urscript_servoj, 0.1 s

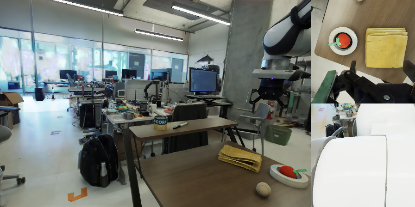R joints 1 26 -13 -105 7 131 48, 633 -119 240, 0 0 -100, 89 45 0, 85. Camera 277 547 371, 89 -42 -17, -42 -91 5
servoj([0.0111, 0.4615, -0.2183, -1.8332, 0.1141, 2.2938, 0.8328])
rq_move(11)

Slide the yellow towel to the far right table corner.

halt
